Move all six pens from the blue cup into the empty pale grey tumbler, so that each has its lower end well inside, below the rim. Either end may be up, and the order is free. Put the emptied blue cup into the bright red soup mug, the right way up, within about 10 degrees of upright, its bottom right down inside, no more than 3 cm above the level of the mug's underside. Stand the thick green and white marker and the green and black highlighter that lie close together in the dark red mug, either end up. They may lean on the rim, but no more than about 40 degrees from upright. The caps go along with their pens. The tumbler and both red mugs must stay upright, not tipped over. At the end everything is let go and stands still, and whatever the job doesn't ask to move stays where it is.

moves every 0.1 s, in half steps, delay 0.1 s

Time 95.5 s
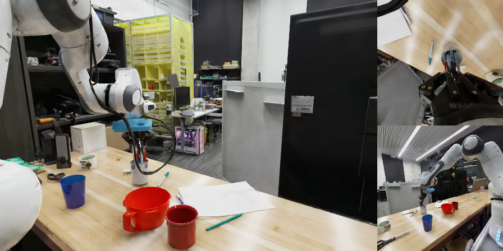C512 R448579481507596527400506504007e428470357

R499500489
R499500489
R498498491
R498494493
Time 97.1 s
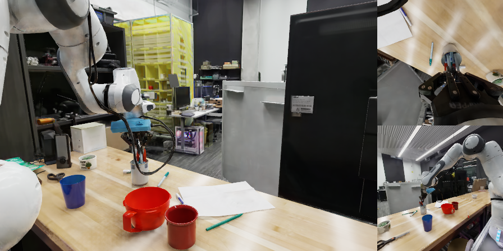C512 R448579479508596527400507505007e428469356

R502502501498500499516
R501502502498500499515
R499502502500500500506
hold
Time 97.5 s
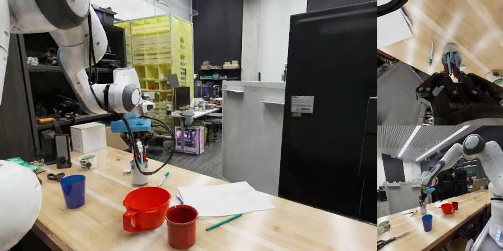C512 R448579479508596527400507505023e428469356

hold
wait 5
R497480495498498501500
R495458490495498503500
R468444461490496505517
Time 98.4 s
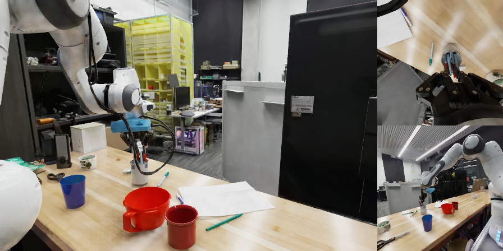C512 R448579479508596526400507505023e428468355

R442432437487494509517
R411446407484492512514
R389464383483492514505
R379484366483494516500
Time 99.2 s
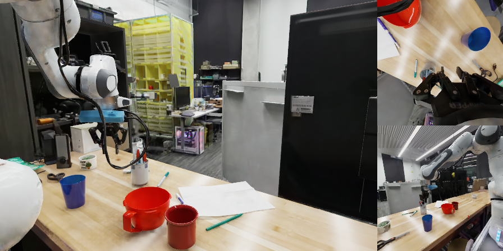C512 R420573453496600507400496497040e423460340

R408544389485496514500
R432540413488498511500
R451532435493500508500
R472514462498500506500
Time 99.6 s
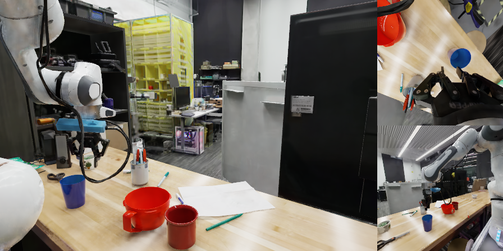C512 R408581440492600499400492495040e421459336

R483500480
R488492490505502506500
R490490493505502506500
R492490493505502506500
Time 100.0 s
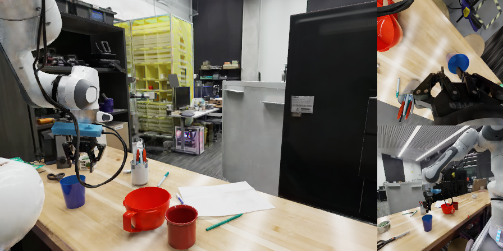C512 R407582438491600497401491496040e421458335

R493492496
R497494497
hold
hold
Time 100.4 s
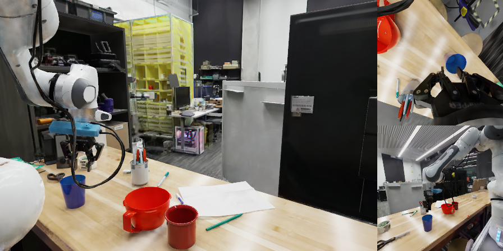C512 R406581437489599499401489496040e421458334

hold
R501502502
hold
hold
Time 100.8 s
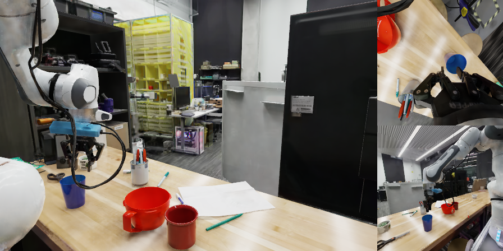C512 R406580437489599500401489496040e421458333

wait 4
R501522502
R502542499
R502562499
R502574499
R502572501
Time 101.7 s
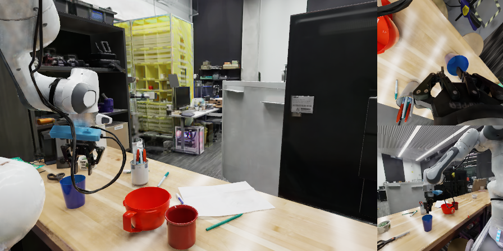C512 R406586436489599500401489496040e421459336

R501564502
R499544504
R499524504
R499510504
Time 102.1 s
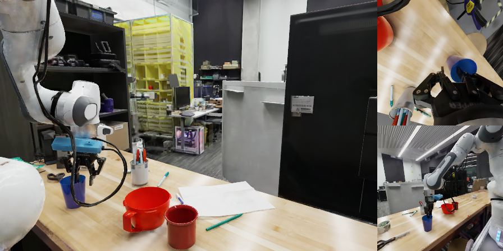C512 R406594436489599499401489496040e421460340

R499504504
hold
hold
hold
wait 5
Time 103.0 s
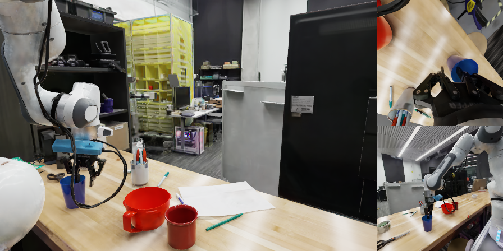C512 R406595436489599499401489496040e421461341

hold
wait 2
R499498502500500500460
R500498500500500500460
R500500500500500500463
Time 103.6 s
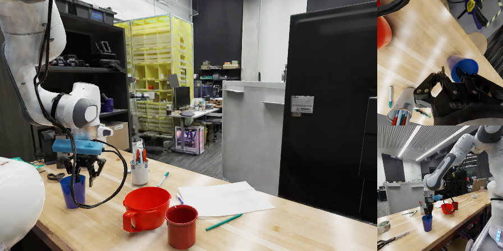C512 R406594437489599500401489495027e421461341

R500500500500500500473
R500500500500500500482
R500500500500500500491
hold
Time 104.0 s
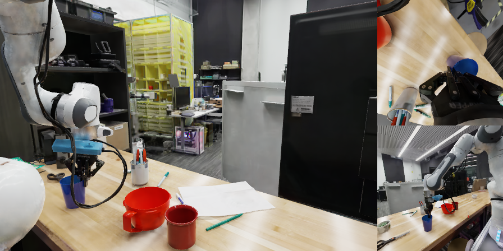C512 R406594437489599500401489495004e421460341

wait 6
R502476499
R501450498
R517408491500498500496
R535368479498494499496
R579362461498484499496
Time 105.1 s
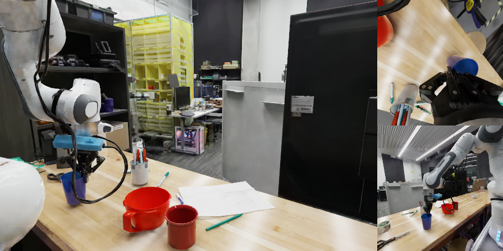C512 R407589438489599500401489495004e421460339

R616370447499476498496
R649400434499472498496
R664426428497468497496
R667452423497466497496
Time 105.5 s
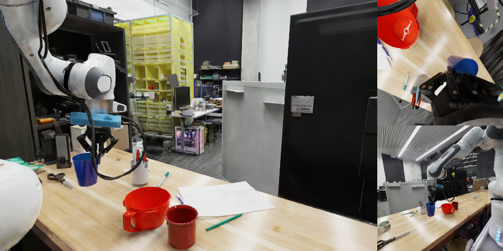C512 R426571434488599500402488482004e424456327

R665470422497466497496
R661484421497464497496
R660494420497464497496
R648498425494466498496
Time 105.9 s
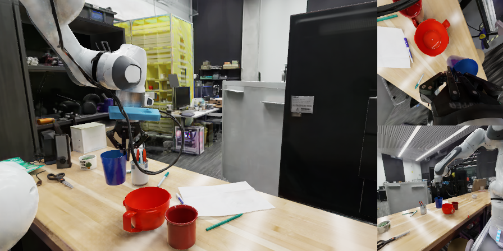C512 R453568426489599499407489466004e427455322

R633500431494468498496
R601498447496474499496
R574498462496480499496
R540498477494488498496
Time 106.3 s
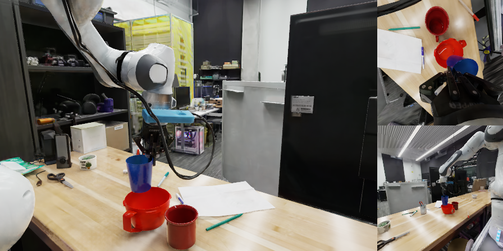C512 R471569418489599498412490454004e429456321

R519498485494492498496
R507496490492494498496
R505496489492496498496
R505494489494496498496
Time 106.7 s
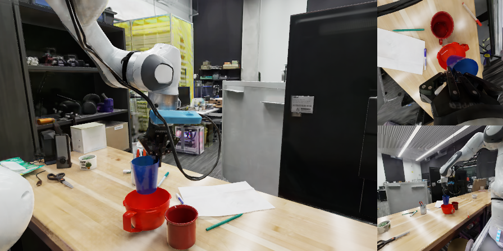C512 R473569417490599497413490452004e430456321

R505494489494498498496
R503496490
R502496494
hold
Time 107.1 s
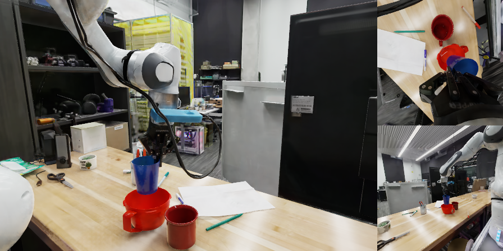C512 R474568416490599495413489451004e430456321

hold
hold
hold
R498520499
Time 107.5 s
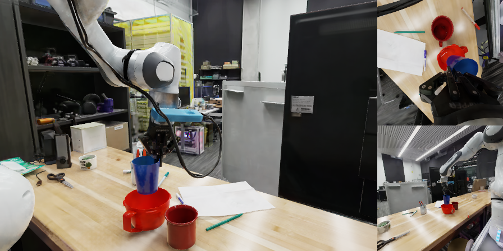C512 R474568416490599495413489451004e430456322

R499540498
R499574498
R498602499
R498610501
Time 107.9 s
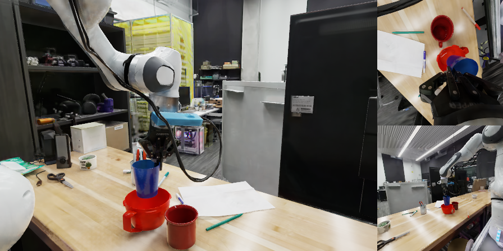C512 R474574415491599493413488452004e431456325

R498606501
R497584503
R496564505508500502496
R496548505508500502496
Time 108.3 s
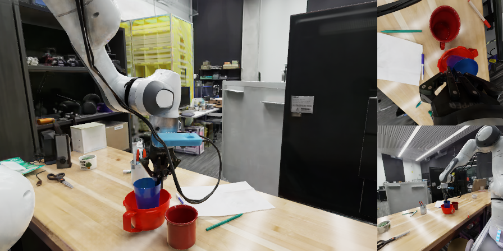C512 R474588415491599491413488452004e433458332

R496540505508500502496
R494528505508500500496
R495520503508500500496
R495514503508500500496
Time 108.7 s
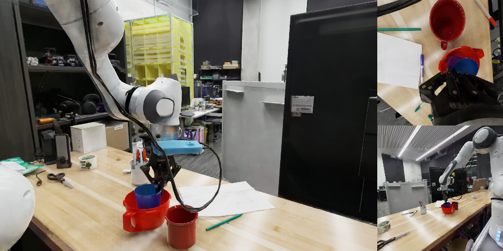C512 R474592415491599491413488452004e433459335

R493510502508500502496
R493508502508500502496
R493508502508500502496
R496506501506500502496
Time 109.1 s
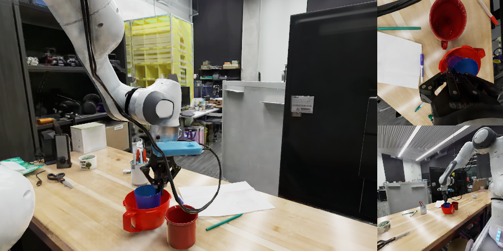C512 R474592416491599493413489452004e433459335

R496504499
hold
hold
hold
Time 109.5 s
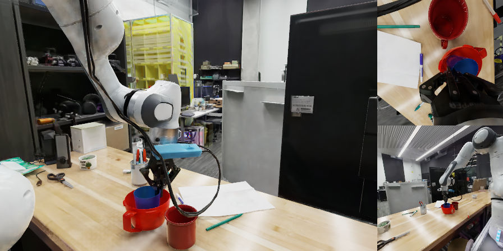C512 R474593416491599494413489452004e433459335

hold
R501498498
R501498498
R501496498
R501496498
R501498498
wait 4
R498500499500500500520
R500500500500500500520
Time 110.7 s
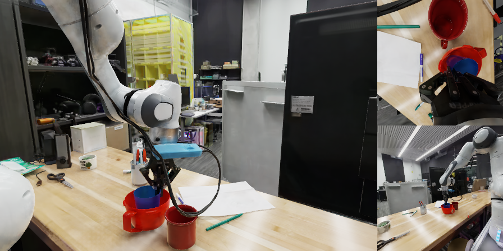C512 R474593416490599495413489452006e433459335

R500500500500500500518
R500500500500500500509
hold
hold
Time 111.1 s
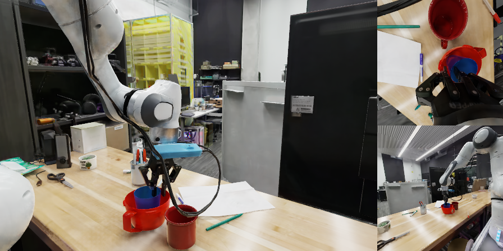C512 R474593416490599495413489452024e433459333

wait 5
R502476501
R506452502
R495414515499494496516
R487384530497490495516
R454400563494478486513
R424428594490468476500
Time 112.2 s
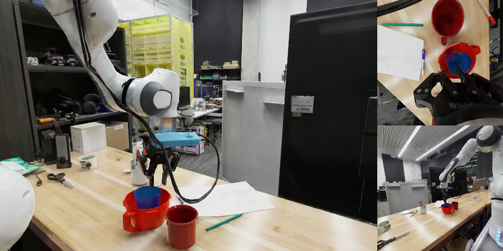C512 R472583419492600497415491448038e431458330

R397464615488462471500
R387490627486458469500
R391502632484458468500
R400508637484458468500
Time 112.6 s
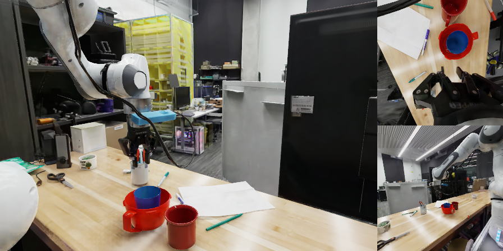C512 R453574436508600496430502428040e427458334

R408510641485460466500
R408508646485460466500
R409512650488460465500
R407514656488460463500
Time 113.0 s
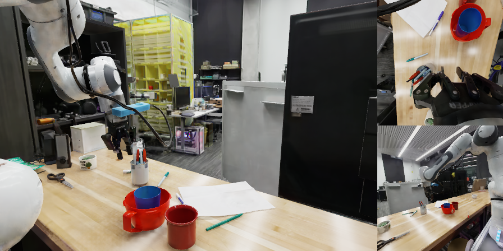C512 R436573455523597496451508413040e423464347

R418532661489458461500
R427548668489458461500
R451574671489456461500
R469596672489454461500
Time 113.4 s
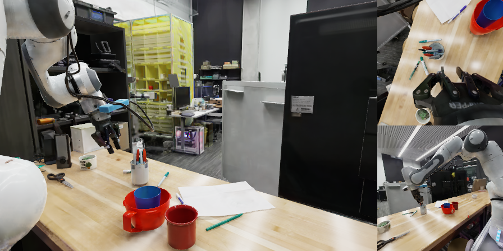C512 R424575472537593500472512405040e418473361

R496610661491458462500
R512616650490462464500
R519598618493472469500
R518576593495480475500
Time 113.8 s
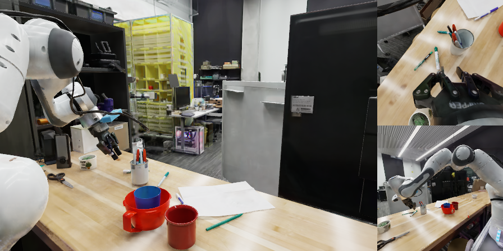C512 R422592494550586508499510400040e412492378

R512542564497488480500
R506516542498494485500
R503502526500498487500
R502496515500500487500
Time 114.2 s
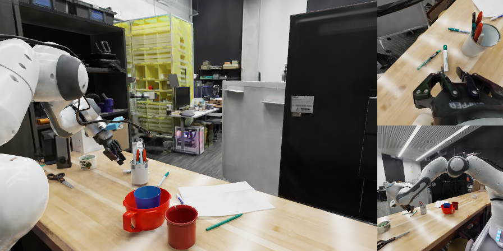C512 R423597501553585510504509400040e411502384

R503500511500500487500
R502504507500500487500
R500506508498500491500
R500506506500500494500
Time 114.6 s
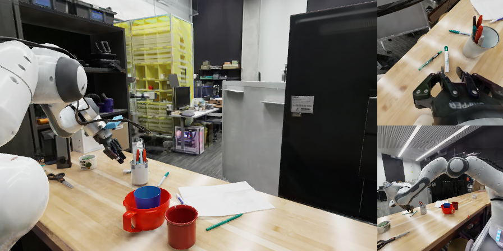C512 R423597501556582509505508400040e410503384

R502502507
R505498506
R504496501
R502496499
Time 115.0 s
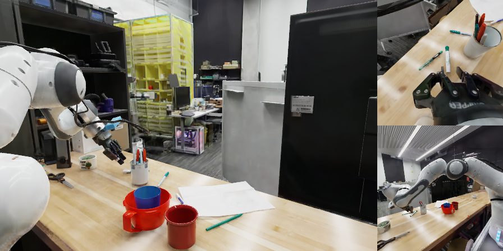C512 R423597503557581510505508400040e409506385

hold
R499500496
R499500496
R499500496
R499500496
R499500496
R499500496
R509516497
R518530497
R524546497499498502500
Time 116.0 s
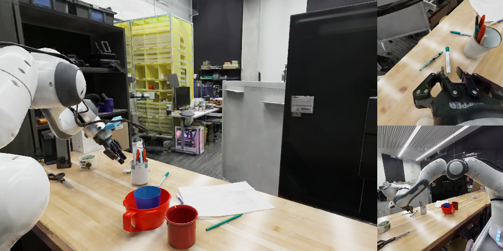C512 R424598502558581509505508400040e409506385

R527558500
R519560506503494503500
R512556508504494501500
R503548509504496501500
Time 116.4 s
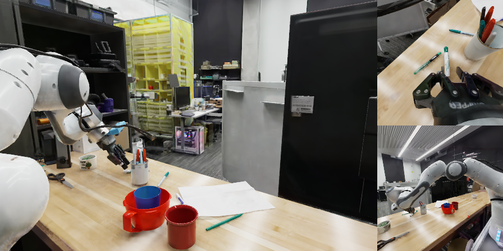C512 R427604501557582508505506400040e410507386

R499542510
R497530511506498502500
R498520514506496502500
R500512515506496500500
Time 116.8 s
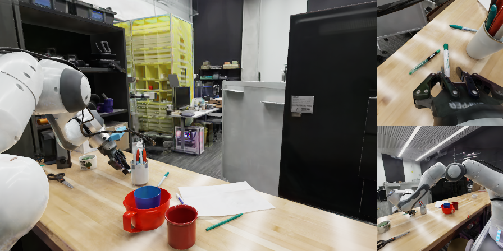C512 R428609501557582508505506400040e411509387

R500508515506498500500
R500508513506498502500
R498508512
R500508508
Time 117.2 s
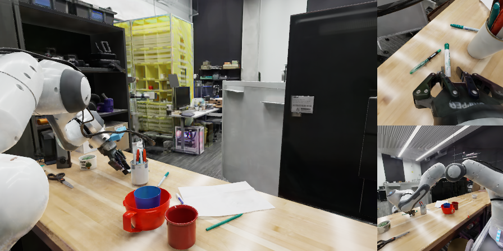C512 R427609502557582510506507400040e411510387

R501506504
R501504502
hold
hold
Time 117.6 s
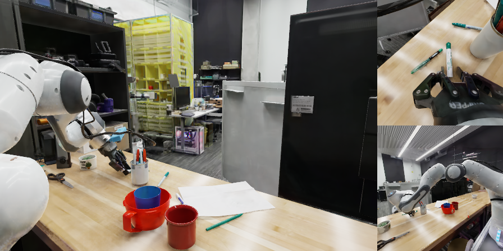C512 R428610503556582511507509401040e411510387

hold
hold
R501498498500500500460
R501498498500500500460
R501498498500500500464
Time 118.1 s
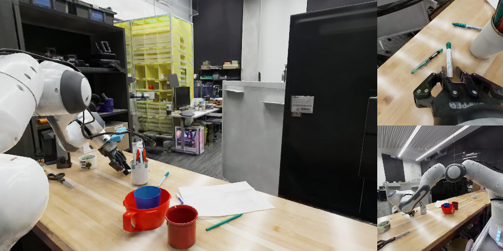C512 R428610503556582511507509401027e411510387

R501498498500500500473
R501498498500500500483
R501498498500500500483
R501498498500500500483
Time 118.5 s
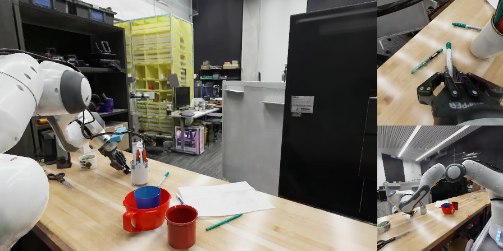C512 R428610503556582511507509401017e411509387

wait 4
R494476498
R487452500
R479408502
R468374501498502501490
R466344496497504503490
R466328494496506507490
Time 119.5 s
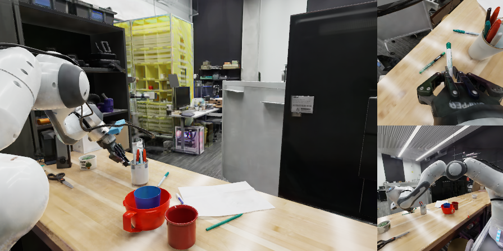C512 R426596505557581514506512401017e411504385

R473324486497508511490
R481328480497510516490
R507352448501518523490
R529374417505522531490
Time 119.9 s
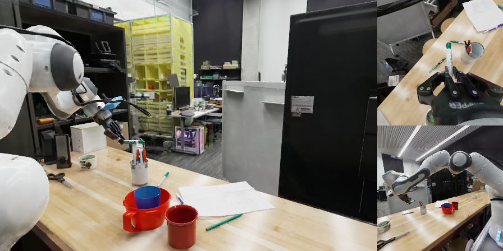C512 R423569504553584514500516401017e412492378

R559418380508528538490
R576450351511532541490
R580478336515532542490
R577492325517532543490
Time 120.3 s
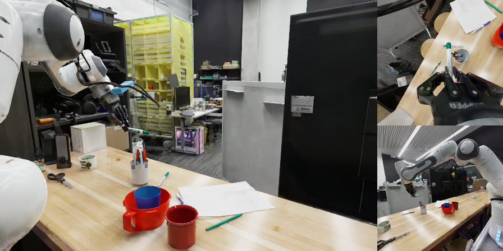C512 R436557491540591513481522404017e420476364

R573500317517532543490
R570502316518532543490
R569498324521534542490
R571492331521532542490
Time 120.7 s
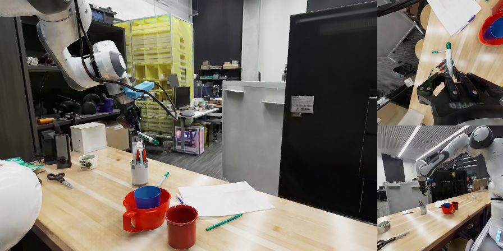C512 R450558466523596515459524412017e426462343

R572488338523532542490
R572488344525530541490
R570488350527530542490
R569490354527532542490
